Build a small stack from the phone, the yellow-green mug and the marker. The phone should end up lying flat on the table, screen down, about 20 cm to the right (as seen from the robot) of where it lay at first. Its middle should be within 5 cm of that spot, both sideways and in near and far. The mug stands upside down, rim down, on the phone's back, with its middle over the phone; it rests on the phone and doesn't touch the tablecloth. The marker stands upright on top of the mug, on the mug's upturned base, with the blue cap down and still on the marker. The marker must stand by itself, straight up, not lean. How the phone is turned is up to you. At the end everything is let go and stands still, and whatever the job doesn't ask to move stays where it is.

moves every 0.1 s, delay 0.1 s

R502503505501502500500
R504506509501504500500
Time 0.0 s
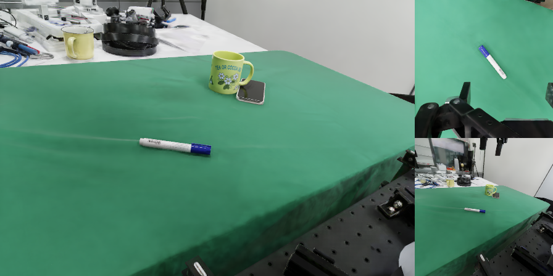C533 R506509351500600499435499424084e592408275

R510514522503510500500
R515521534505515499500
R523531550507522499500
R528538560508527499500
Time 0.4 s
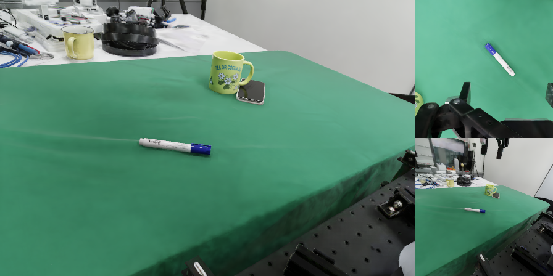C533 R509512357500600501428501430084e590407276

R532543568509531500500
R533546572509533500500
R533548573509534501500
R532549573509534502500
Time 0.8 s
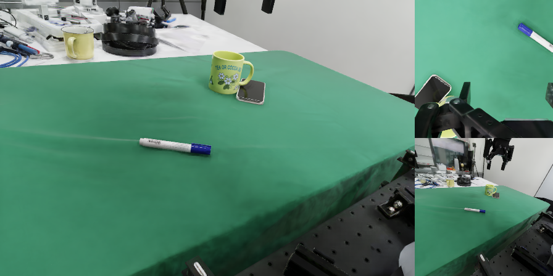C533 R518523376501599511411506455084e583406284

R530551572509533503500
R529552572509532503500
R526552572509530504500
R524553571509529504500
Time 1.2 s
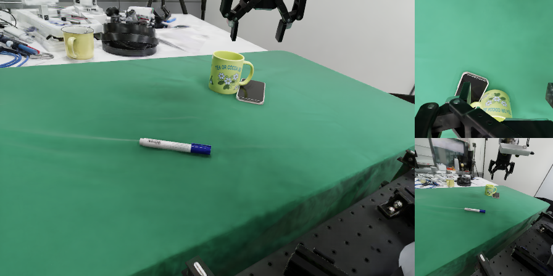C533 R529538396503598520401506487084e575406300

R519550564507525505500
R516546557506522504500
R510535544504516503500
R506525534504511502500
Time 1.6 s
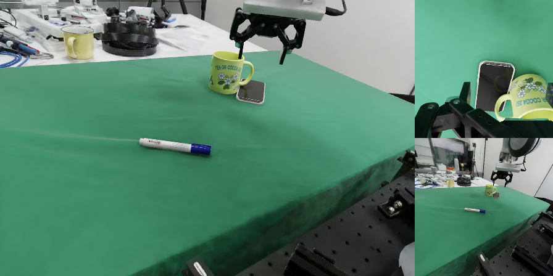C533 R537551412505596526401502512084e571411319

R500514523503507502500
R498506514502504501500
R497501509
R497498506
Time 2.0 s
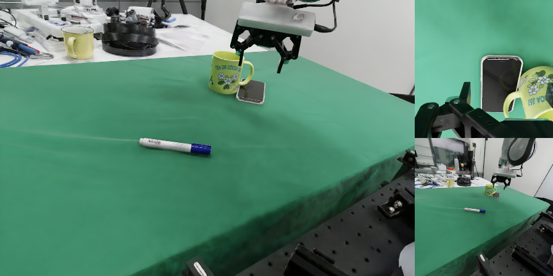C533 R538557418505596527402500519084e569414327

R498498505
R499499504
R500499503
R500500503
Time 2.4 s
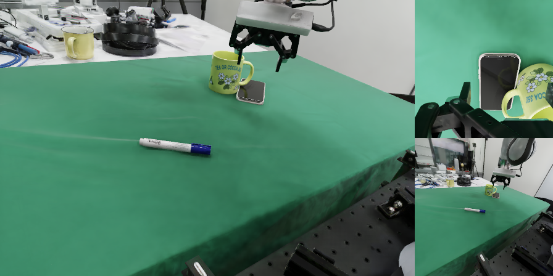C533 R537556419505596528402500519084e569415328

R501501502
hold
hold
hold
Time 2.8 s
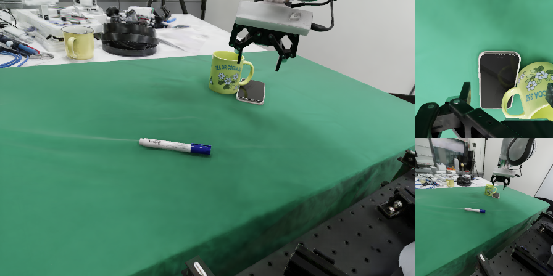C533 R537556420505596528402500520084e569415328

hold
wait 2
R500506501
R501512503
R502529508
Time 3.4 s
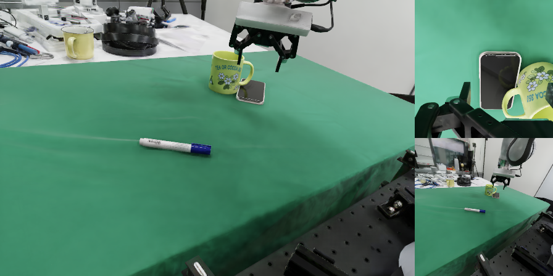C533 R538557420506596528402500520084e568415329

R502543513
R501553517
R500558519
R499551518
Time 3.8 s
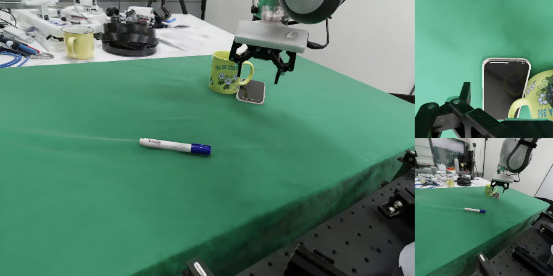C533 R539567422507596528402501520084e565420336

R498541516
R497527513
R497516510
R497506507
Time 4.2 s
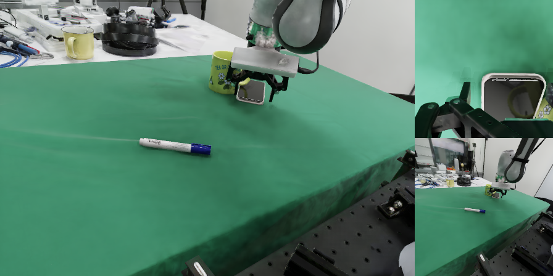C533 R540579425507596527402501520084e560429345

R497501505
R497499503
R498499501
hold
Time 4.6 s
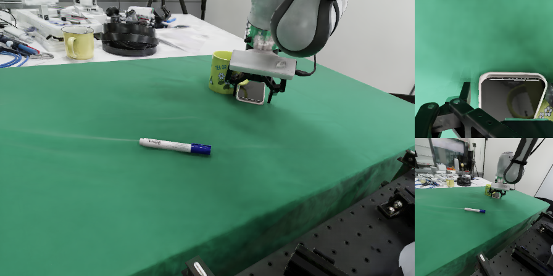C533 R539580427507596528402501520084e559430346

hold
hold
hold
R500501498500500500460
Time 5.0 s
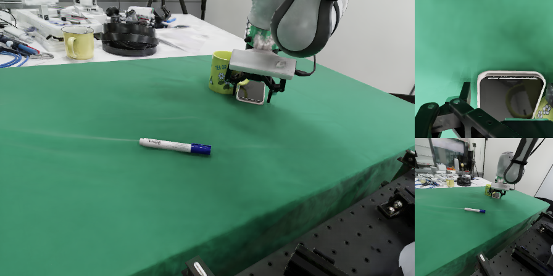C533 R539580427506596528402500519084e559430346

R500500498500500500460
R500500498500500500460
R500500499500500500460
R500500499500500500460
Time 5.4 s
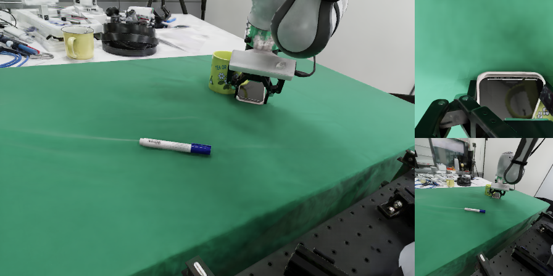C533 R539580427506596528402500519071e559430346

R500500499500500500460
R500500499500500500460
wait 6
R504499498
R507499497
R516496496
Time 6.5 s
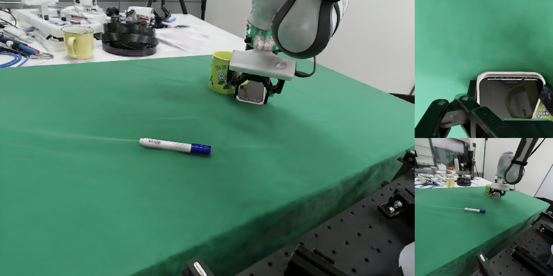C533 R539580427506596529402500519071e559430346

R525494494
R535485492497501501490
R541475492495501502490
R541461497494503507490
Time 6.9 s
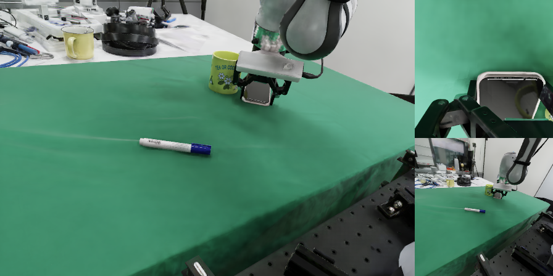C533 R544580426505596528402499520071e562429346

R532460500495503506490
R528449504495506510490
R522447508494510515490
R515454507494510515490
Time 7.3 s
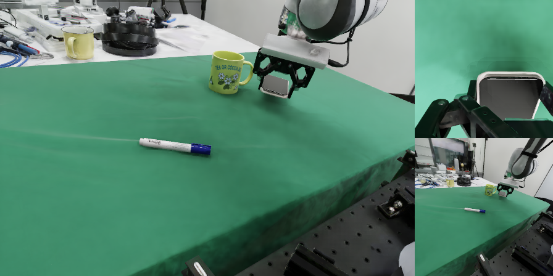C533 R554572427498597523404491528071e578424343

R518449514494514520490
R519448521492520524490
R519444530490525529490
R517443539489528531490
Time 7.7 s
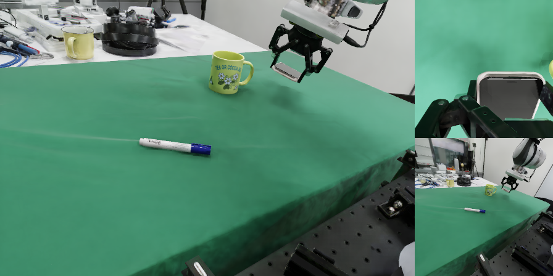C533 R559560431481597518415475547071e592420338

R513445545488530532490
R506452548486530534490
R500458550485529537490
R497466551484528540490
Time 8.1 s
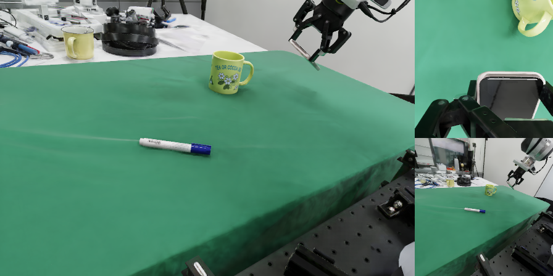C533 R567547440461591515444464575071e602421335

R496470552484526543490
R497475551484523546490
R498477551485521548490
R499479550485518550490
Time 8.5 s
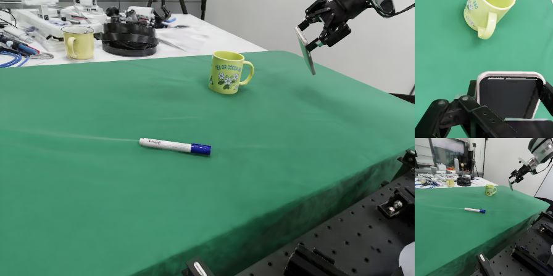C533 R568543450435574514480465592071e613430340

R500479549486515552490
R501480548486512553490
R504480548487510554490
R507481546489508551490
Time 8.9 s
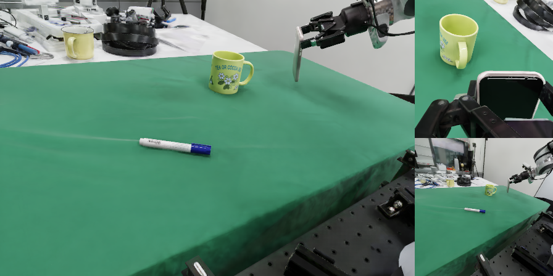C533 R567543457411543514506481598071e626449347

R510482544491507548490
R511481538494505539490
R511478534497504531490
R510474529499504520490
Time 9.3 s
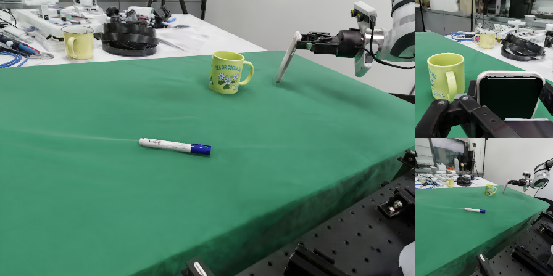C533 R567546463401507515515498599071e633472353

R510471525501503513490
R510468521503503509490
R510467518503502507490
R510469516503502506490
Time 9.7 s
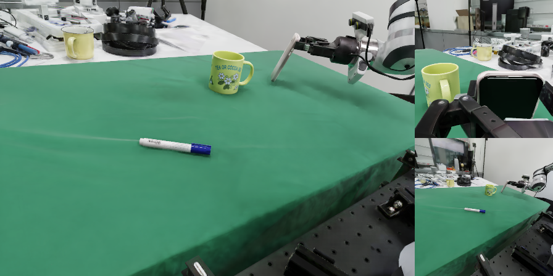C533 R567547466401499516516502599071e633481354

R510472514503502506490
R509478511503502505490
R506487507502502503490
R502495503
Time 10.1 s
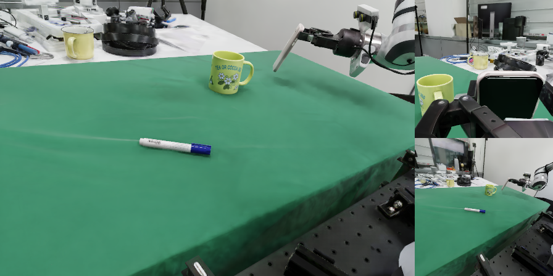C533 R569540469402494517517500598071e632481355

hold
R499501499
R499502499
hold
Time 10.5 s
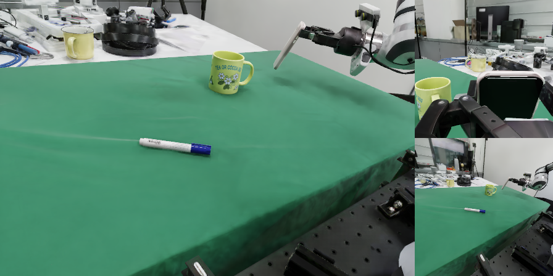C533 R570539470402493518518500598071e632481355

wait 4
R500504499
R500508499
R500518499
R501527499
R506533499500500496490
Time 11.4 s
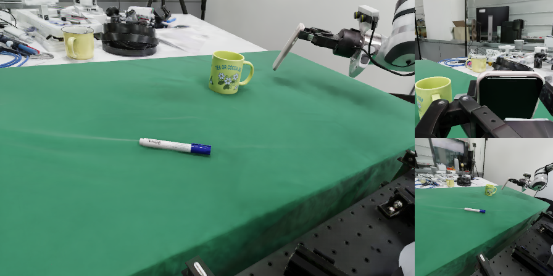C533 R569541470402492518518501598071e632482355

R511537499500500492490
R520534497499499485490
R526530496498498479490
R531528495497498474490
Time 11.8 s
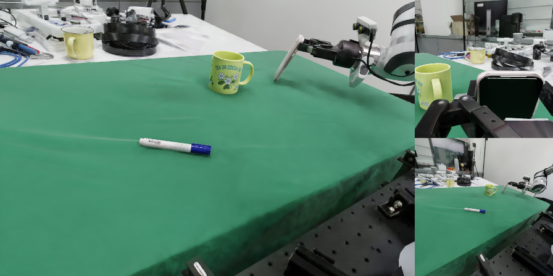C533 R572549469402496519519501598071e632485355

R534531494495498469490
R535536493493499467490
R533540491492499466490
R531543489492499465490
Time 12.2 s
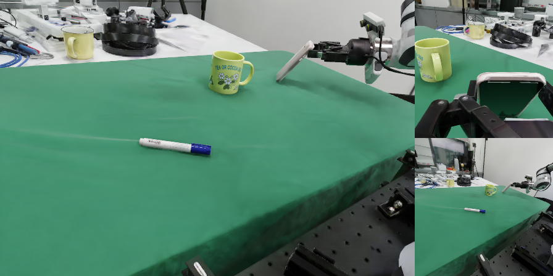C533 R581553469403516519519499598071e631479355

R529546488492499465490
R527547487492499466490
R525547486492499467490
R522544486492499470490
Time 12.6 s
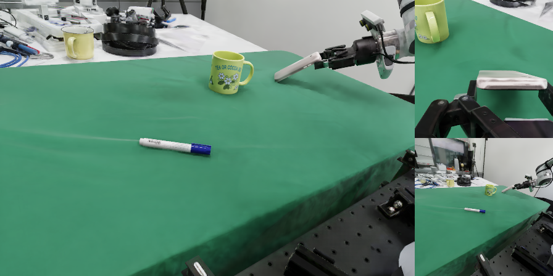C533 R588563469411542518519499598071e628471356

R520540486493499472490
R518535486493499475490
R516531486494500477490
R514525486494500480490
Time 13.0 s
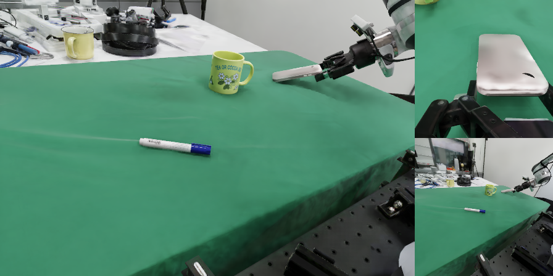C533 R592572468422560515518499598071e623467358

R513520486495500484490
R512513487496499488490
R511509487496499490490
R511507488497499492490
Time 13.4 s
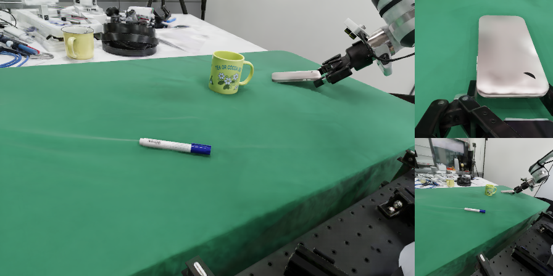C533 R592576468428568514518499598071e620465360

R511507488497500493490
R510507488497500493490
R510507488497500493490
R509505489497500494490
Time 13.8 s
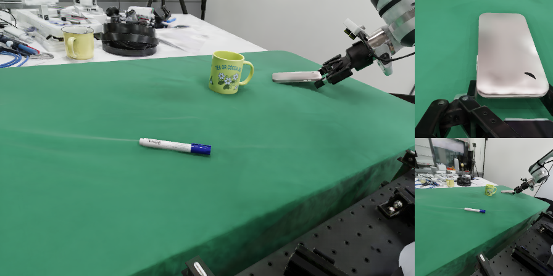C533 R593577467430570514518499598071e620464360

R505503492498499496490
R502501496
hold
hold
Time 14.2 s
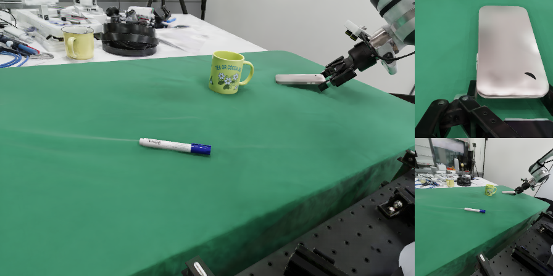C533 R596578465433573512518500598071e619462359

R498500501
R498500501
R498500501
R498500501
R499500502
R499500502
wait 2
R499500502500500501514
R499500501500500501514
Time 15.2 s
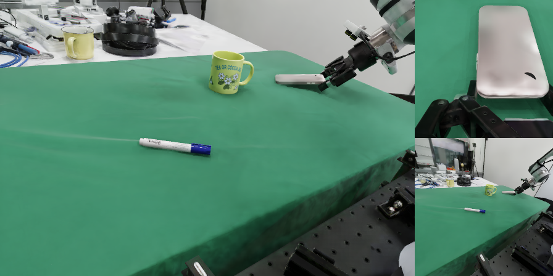C533 R595578465433574512518501598071e619462359

R499500501500500501514
R500499501500500501508
R501496501
R502493501
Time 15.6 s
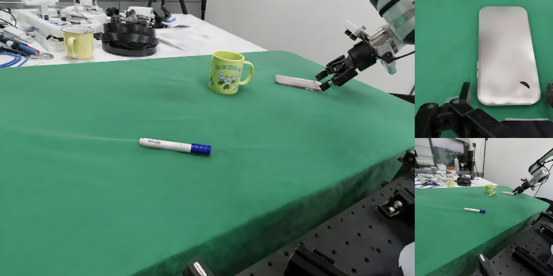C533 R595578465433574511518501598085e619462359

R498485499500499501500
R494478496500498502500
R480468489500494503500
R468461482500490505500
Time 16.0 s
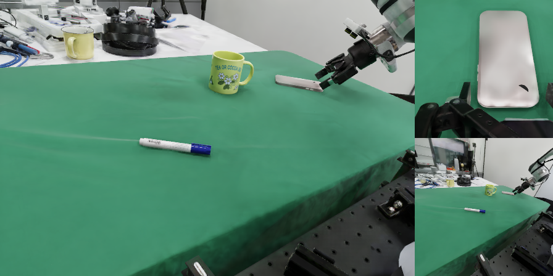C533 R594576465432573510516501599084e618461359

R448462472500485506500
R432466464500481508500
R421476459500479508500
R416485458501479509500
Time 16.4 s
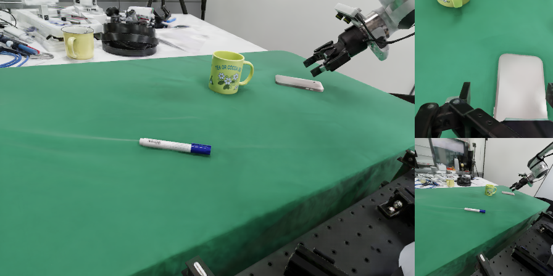C533 R579566460426568500502503600084e616456359

R424494462502482508500
R435498466502484508500
R454500474502489507500
R469499482503493506500
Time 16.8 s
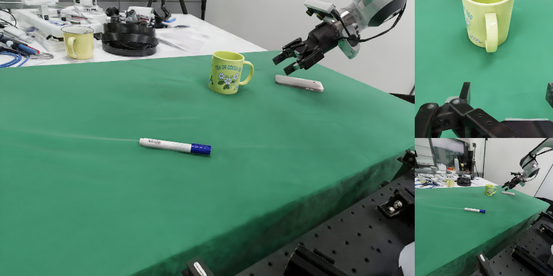C533 R555564449423562485484503599084e611454360

R485498490503496505500
R494497495503498504500
R499496498502499503500
R499496499502500503500
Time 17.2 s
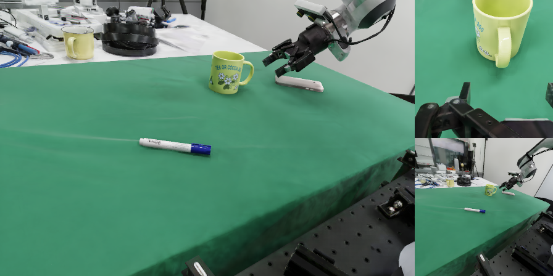C533 R549565446422560482479503598084e609454361

R499496499502500503500
R500497499502500502500
R501498498
R501498498
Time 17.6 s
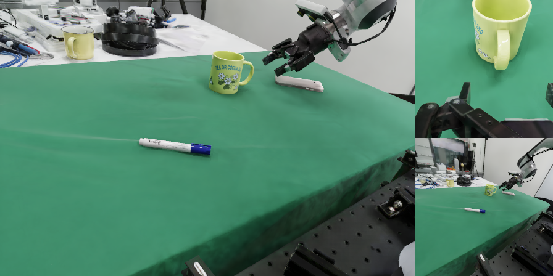C533 R549564446421559482479501598084e609454361

R501498499
R500498499
R500498499
hold
hold
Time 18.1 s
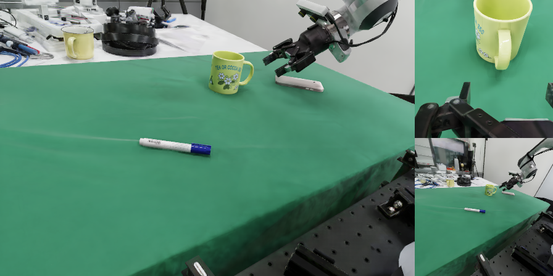C533 R549564446421559483479500598084e610454360

hold
hold
hold
hold
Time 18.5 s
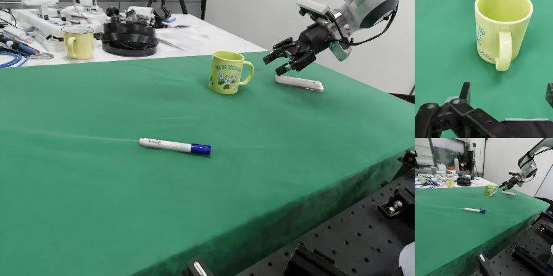C533 R549564446421559483478500598084e610453360

hold
R496505500500500500460
R491508499500500500460
R480517497500500500460
R469525496500500500466
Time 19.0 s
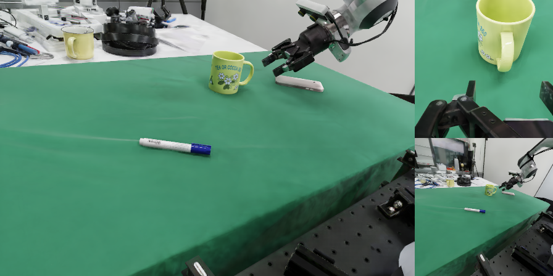C533 R548564445421558482478501598069e609453360

R463530497501500500475
R461533498501500500484
R468529500501500500492
R476524502
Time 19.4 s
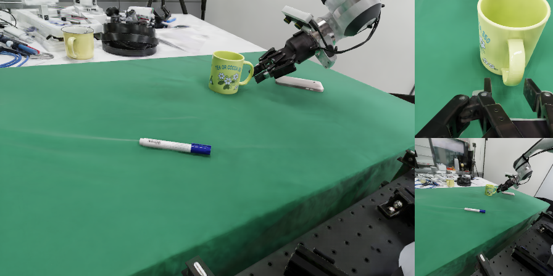C533 R539570442421559481478502597040e606455362

R485517504
R491512505
R495509506
R496507507
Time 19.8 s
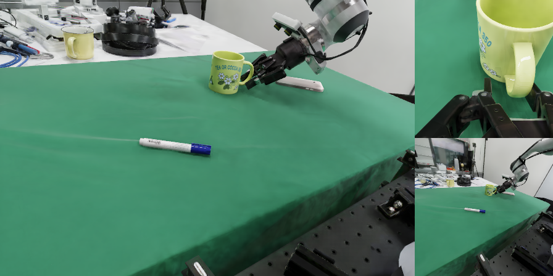C533 R534574441422559481477502597040e604457364

R496507506
R496507506
R496507506
R496506506
R496504505
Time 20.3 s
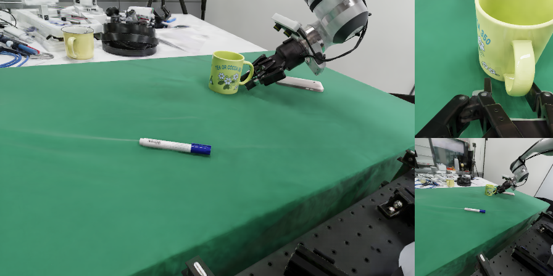C533 R534575441422559481478501597040e604457364

R497502505
R499500505
R500499504
R501499502
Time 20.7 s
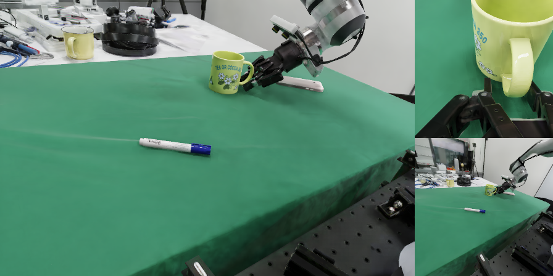C533 R533576442421559482478500598040e604459364

hold
hold
R500499498
R500499498
R500499498
R500499498
R500499498
R500499498
R500499498
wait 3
R501500499500500500461
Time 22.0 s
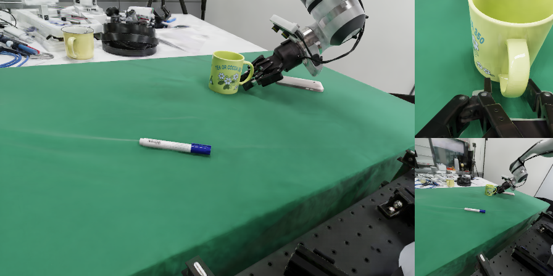C533 R533576443421559482478500598040e604459365

R501500500500500500461
R501500500500500500463
R501500500500500500471
R501500500500500500480
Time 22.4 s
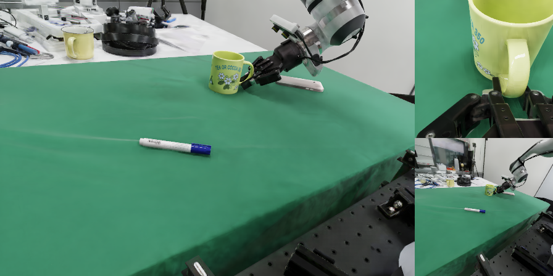C533 R533576443421559482478500598019e604459365

R501500500500500500483
R500495498500500500483
R500491497500500500483
R500480495502499501490
R501468494504498502490
R505456494512495505490
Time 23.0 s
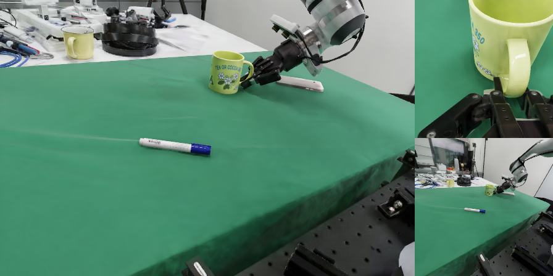C533 R533575443421559482478500597018e604458364

R509446495518492508490
R516445498527488511490
R522448501533485514490
R524454503538484515490
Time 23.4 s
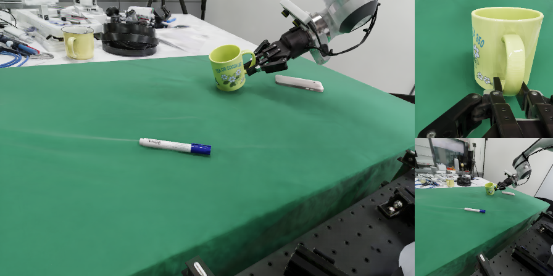C533 R536564444418556486470480593018e608453360

R524458505540484516490
R523462507542484515490
R521464509543485515490
R519467511544486515490
